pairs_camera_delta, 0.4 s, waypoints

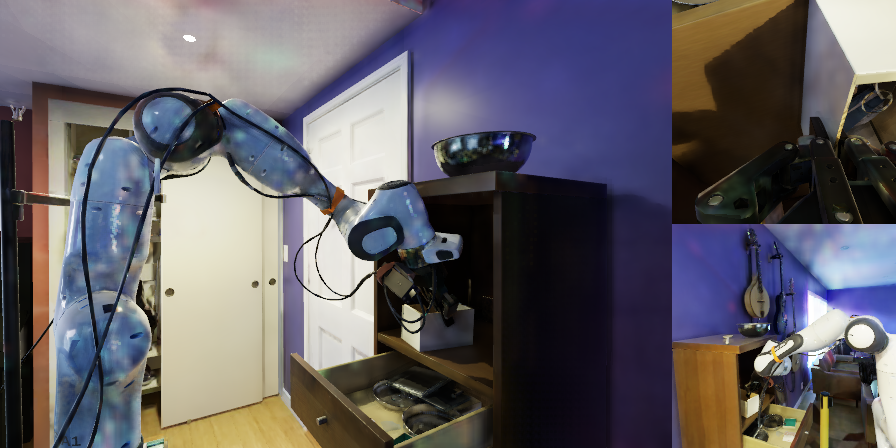R 255 218 752, 41 87 29, -28 -18 94, 7. Camera 513, 1 -100 0

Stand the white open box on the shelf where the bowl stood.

position x=+3 y=+3 z=+1 rotation rx=-0.1 ry=-0.8 rz=-0.3 grip=+20
